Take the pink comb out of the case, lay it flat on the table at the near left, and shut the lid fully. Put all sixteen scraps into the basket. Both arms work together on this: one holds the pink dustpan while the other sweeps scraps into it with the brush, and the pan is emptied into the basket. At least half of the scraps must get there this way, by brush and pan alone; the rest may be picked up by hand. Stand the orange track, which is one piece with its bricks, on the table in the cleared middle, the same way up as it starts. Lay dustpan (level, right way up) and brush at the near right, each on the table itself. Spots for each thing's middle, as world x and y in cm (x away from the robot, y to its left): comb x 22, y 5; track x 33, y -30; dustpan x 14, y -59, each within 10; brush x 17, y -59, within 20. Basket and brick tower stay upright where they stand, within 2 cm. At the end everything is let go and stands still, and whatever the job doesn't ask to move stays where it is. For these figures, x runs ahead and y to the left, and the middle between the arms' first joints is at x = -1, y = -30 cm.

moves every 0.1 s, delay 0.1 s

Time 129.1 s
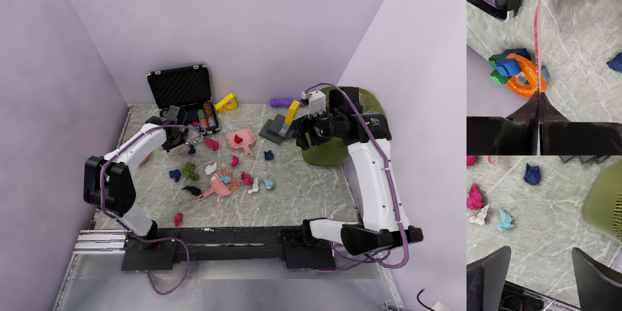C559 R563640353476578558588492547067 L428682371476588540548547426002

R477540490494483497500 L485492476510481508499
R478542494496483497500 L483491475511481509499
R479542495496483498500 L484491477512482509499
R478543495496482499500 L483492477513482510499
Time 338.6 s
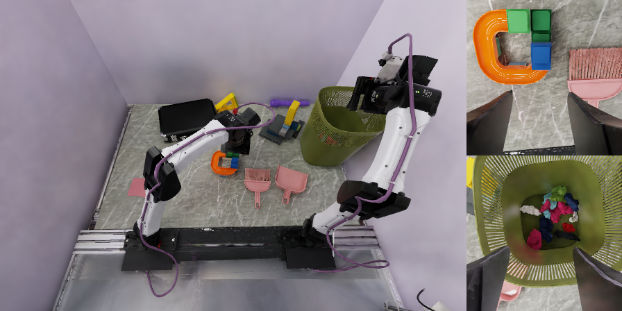C559 R609622377510562578599500487069 L504677362505591541599499490060

hold
hold
hold
hold
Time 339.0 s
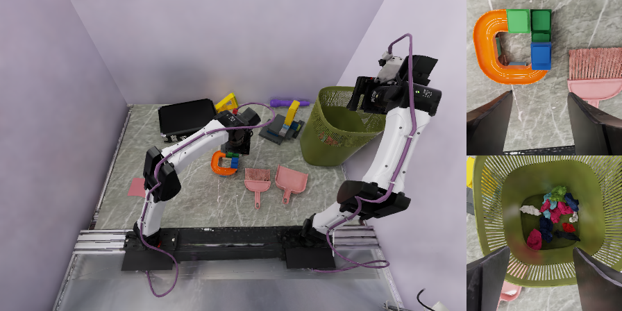C559 R609622377510562578599500487069 L504677362505591541599499490060

hold
hold
hold
hold
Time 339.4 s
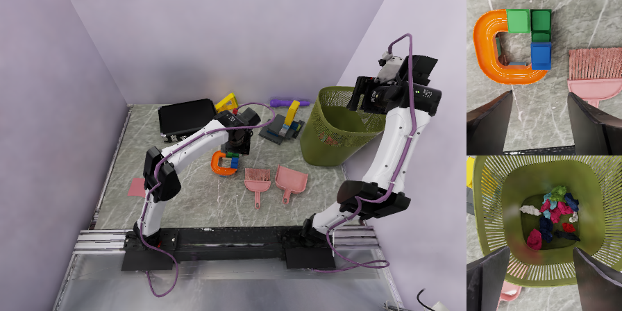C559 R609622377510562578599500487069 L504677362505591541599499490060

done
